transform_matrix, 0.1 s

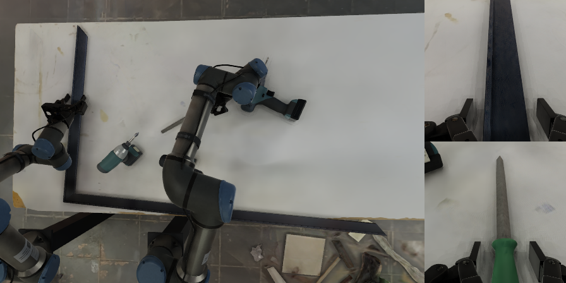R 634 -481 13, -39 72 -58, 88 48 0, 53. L 689 97 16, 78 -7 -62, -8 -100 0, 69. Camera 483 -608 1199, 0 8 -100, 0 -100 -8
right matrix: -0.277 0.877 -0.392 0.634 0.508 0.480 0.715 -0.481 0.816 -0.001 -0.579 0.013; gripper: 0.053
left matrix: 0.615 -0.081 0.784 0.689 -0.047 -0.997 -0.067 0.097 0.787 0.004 -0.617 0.016; gripper: 0.069

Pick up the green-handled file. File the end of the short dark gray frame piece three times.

right matrix: -0.277 0.877 -0.392 0.634 0.508 0.480 0.715 -0.481 0.816 -0.001 -0.579 0.015; gripper: 0.012
left matrix: 0.615 -0.081 0.785 0.689 -0.049 -0.997 -0.064 0.097 0.787 0.000 -0.617 0.015; gripper: 0.028
